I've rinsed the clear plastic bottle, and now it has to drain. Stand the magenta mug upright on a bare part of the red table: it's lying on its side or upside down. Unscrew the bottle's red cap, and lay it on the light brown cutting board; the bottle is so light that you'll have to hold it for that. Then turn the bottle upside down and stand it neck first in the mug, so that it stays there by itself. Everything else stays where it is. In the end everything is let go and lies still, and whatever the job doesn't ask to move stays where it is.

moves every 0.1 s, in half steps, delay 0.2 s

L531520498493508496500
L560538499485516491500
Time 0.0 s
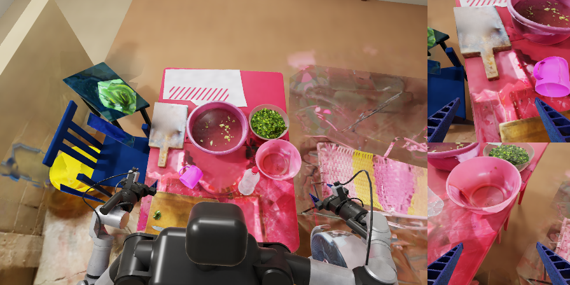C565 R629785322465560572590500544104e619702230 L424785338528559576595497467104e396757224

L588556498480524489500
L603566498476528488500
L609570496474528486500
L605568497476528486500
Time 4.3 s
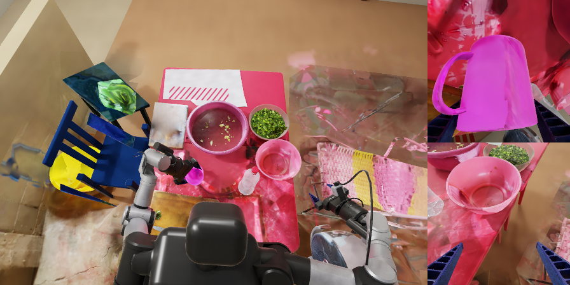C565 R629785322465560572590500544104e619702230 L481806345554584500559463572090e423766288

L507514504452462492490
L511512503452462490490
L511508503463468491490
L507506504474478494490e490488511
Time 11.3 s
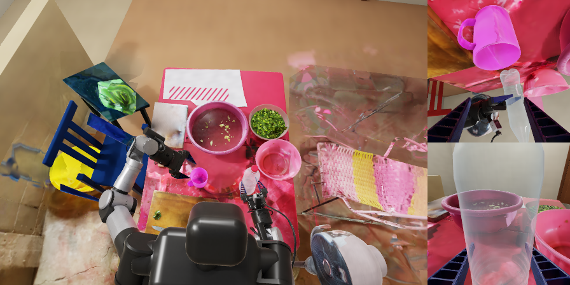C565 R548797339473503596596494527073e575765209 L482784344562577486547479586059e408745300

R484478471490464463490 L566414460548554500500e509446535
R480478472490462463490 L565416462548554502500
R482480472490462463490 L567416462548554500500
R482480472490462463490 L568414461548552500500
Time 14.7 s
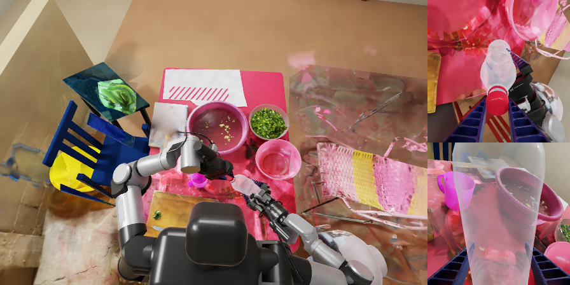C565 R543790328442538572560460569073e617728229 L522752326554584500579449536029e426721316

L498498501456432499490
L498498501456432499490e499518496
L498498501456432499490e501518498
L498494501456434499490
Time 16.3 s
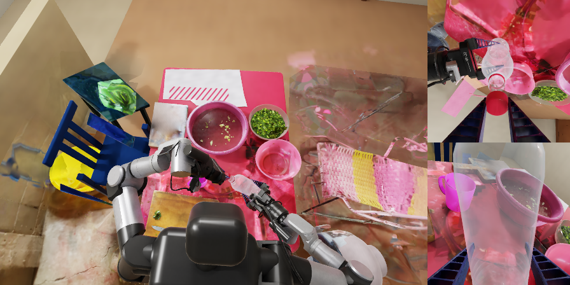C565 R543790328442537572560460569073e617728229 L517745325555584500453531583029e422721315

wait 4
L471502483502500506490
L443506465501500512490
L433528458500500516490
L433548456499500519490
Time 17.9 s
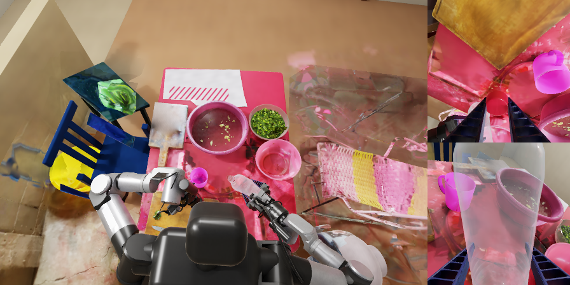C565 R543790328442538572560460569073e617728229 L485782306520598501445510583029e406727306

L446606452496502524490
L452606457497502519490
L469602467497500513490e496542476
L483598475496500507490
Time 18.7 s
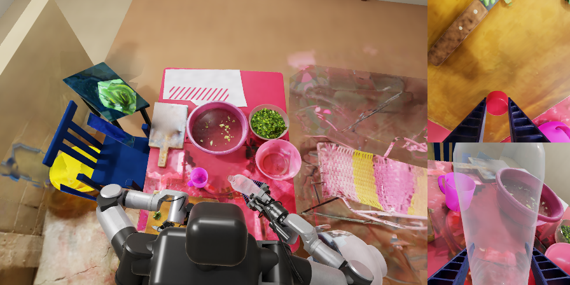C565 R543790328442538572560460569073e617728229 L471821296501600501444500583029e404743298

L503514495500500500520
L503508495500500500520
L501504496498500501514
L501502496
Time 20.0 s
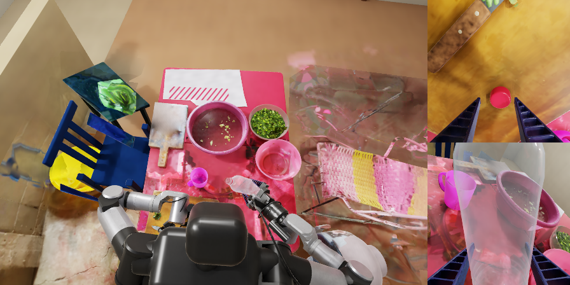C565 R541787328441536573549444567073e616729229 L470819296502600500444501583048e400740295

R460452513546476461490 L464446584526502464500
R454452512548478461490 L449452598529498461500e395402391
R452454515547480459490 L447454605531498459500e422400392
R448452516548480461490 L452466585524496467500
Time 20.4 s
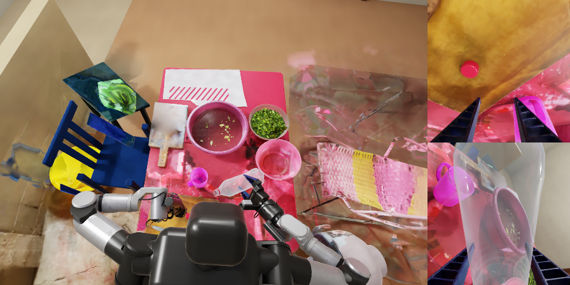C565 R533778331439529574516413547073e616732233 L464807313527595518445500584048e384724284

R446452516549478458490 L457476565519496477500
R442452517549482458490 L479490532508498490500
R441450518549482458490 L488500511
R438452516550482460490
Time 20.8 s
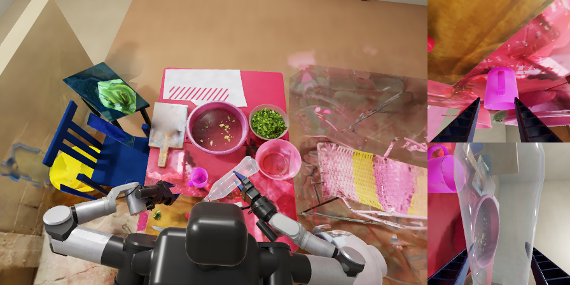C565 R523769335437522574481403513073e616734242 L456802326543585530444499583048e376712272

R439456518551484460490
R437464521551486458490
R435470521551488458490
R433478522551488460490
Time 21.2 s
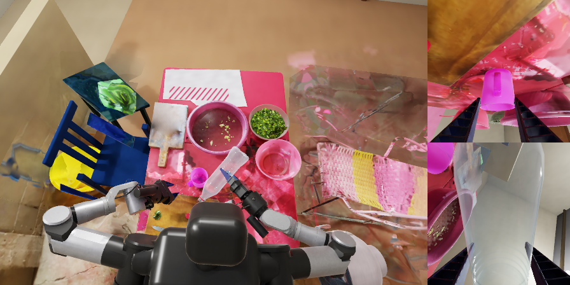C565 R510760339434515574452416474073e613738255 L456802326543585530444499583048e376711272

R433484522553488459490
R436490523553492457490
R436492523551494458490
R434494523550494460490e456496578
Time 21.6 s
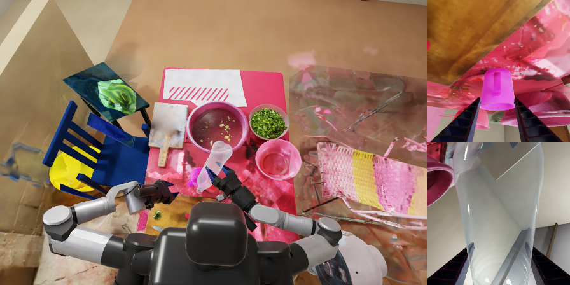C565 R497757344432507573433452443073e605743269 L457802326543585530443499582048e376711272

R436498523552494462490e452472593
R451500517539494469490
R466502511525496477490
R483498506514498490490e480470540
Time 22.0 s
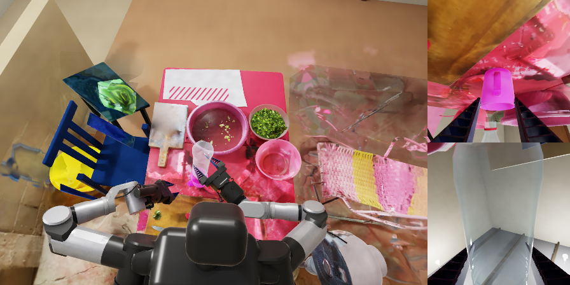C565 R485756349430501571429493430073e597742283 L457802326543585530443499583048e376711272

R492498500505498497490
hold
hold
hold
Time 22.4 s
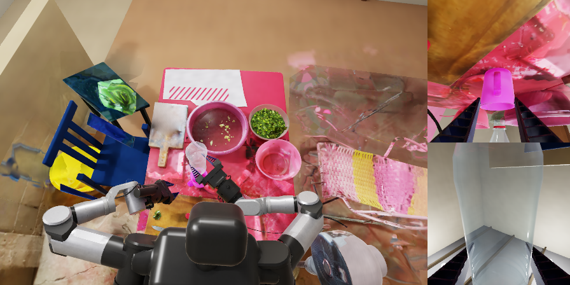C565 R483756350430500571429500430073e594738289 L457802326543585530444499583048e376711272

hold
R499514498
R499530498
R502564499
R502584499498500499490e476526504
R502592499e474526505
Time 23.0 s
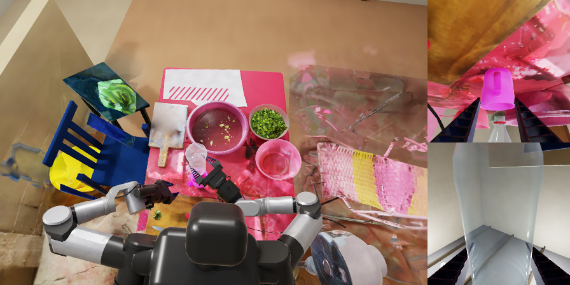C565 R482761349429499571429501429073e592741289 L457802326543585530444499583048e376711272

R501580502
R502572501
R505564503
R502546501
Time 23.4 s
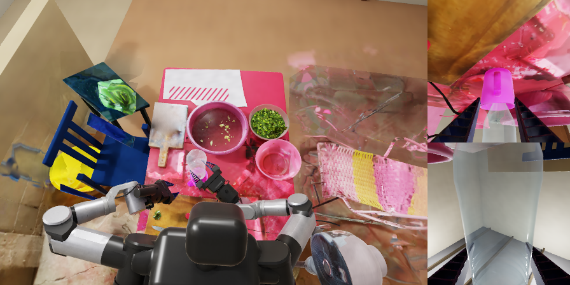C565 R482778349429500571429500429073e588747288 L457802326543585530444499583048e376711272

R504534501
R502522501
R502516501
R502508499498502501531
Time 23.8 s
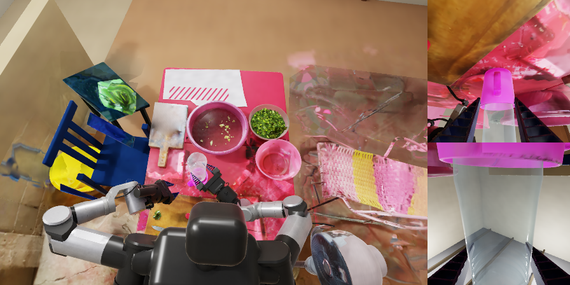C565 R482785349429501571429501429073e585750287 L457802326543585530444499583048e376711272

R502508499498502501531
R499506498498500501523
R500504500500500500505
hold
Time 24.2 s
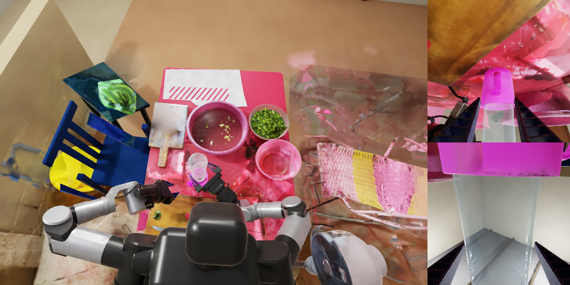C565 R482786349430501571429500430102e585751287 L457802326543585530444499583048e376711272

hold
hold
hold
hold
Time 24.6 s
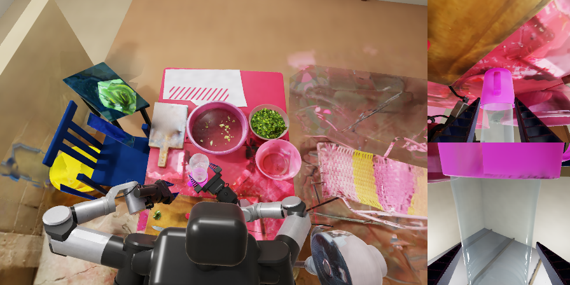C565 R482786349430501571429500430103e585751287 L457802326543585530444499583048e376711272

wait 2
R508498492
R516498483
R530498472
R537496461
R542496456
R542494456
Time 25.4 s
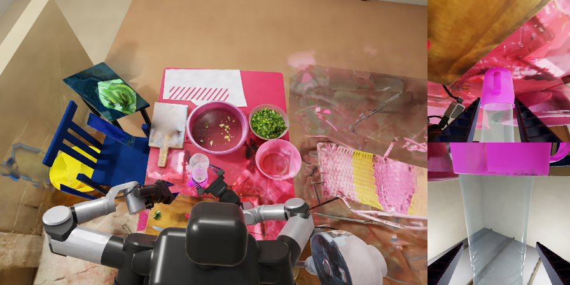C565 R488786344430500571429500430103e590750284 L457802326543585530444499583048e376711272

R533496467
R521498478
R510498489e514500484
R503500497e509502487
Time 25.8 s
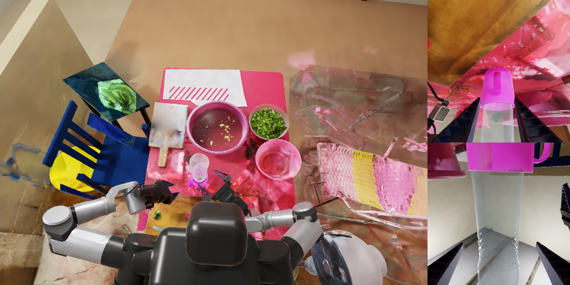C565 R495785337430500571429500430103e595748280 L457802326543585530444499583048e376711272

hold
hold
hold
hold
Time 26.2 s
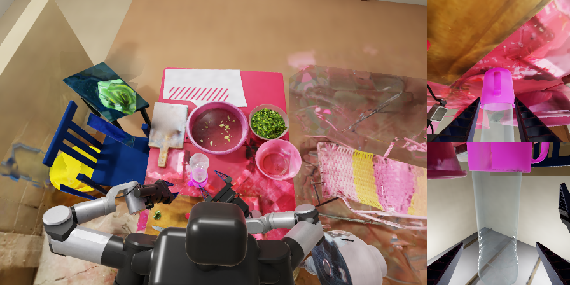C565 R495785336430501571429500430103e596748279 L457802326543585530444499583048e376711272

hold
hold
hold
hold
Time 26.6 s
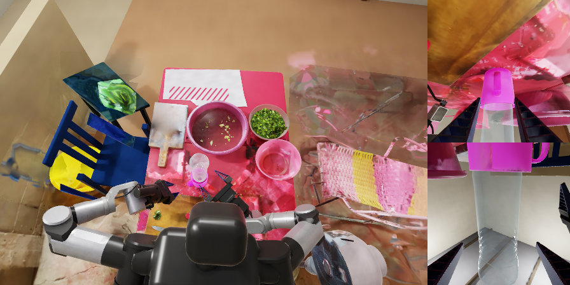C565 R495785336430501571429500430103e596748279 L457802326543585530444499583048e376711272

hold
hold
hold
hold
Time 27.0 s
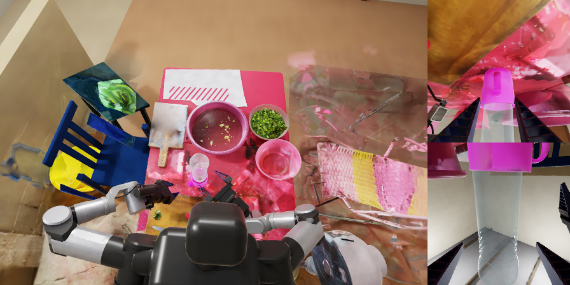C565 R495785336430501571429500430103e596748279 L457802326543585530444499583048e376711272

hold
hold
hold
hold
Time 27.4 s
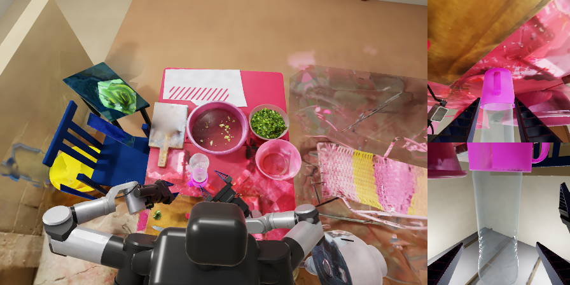C565 R495785336430501571429500430103e596748279 L457802326543585530444499583048e376711272

done
